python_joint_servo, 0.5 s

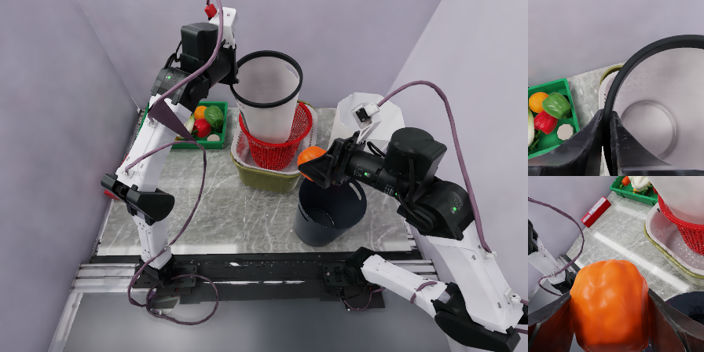R joints 35 51 81 -45 -12 25, 176 -114 424, 64 73 -25, 59 -67 -45, 65. L joints -30 113 141 -45 -10 -5, 474 74 445, 91 -31 -29, -31 -95 4, 9. Camera -124 6 864, 51 -2 -86, -1 -100 2
right.servo_j([0.617, 0.893, 1.407, -0.780, -0.209, 0.441])
right.gripper.move(0.065)
left.servo_j([-0.521, 1.966, 2.455, -0.781, -0.168, -0.085])
left.gripper.move(0.009)

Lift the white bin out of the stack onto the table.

right.gripper.move(0.025)
left.servo_j([-0.512, 1.875, 2.456, -0.738, -0.151, -0.105])
left.gripper.move(0.000)
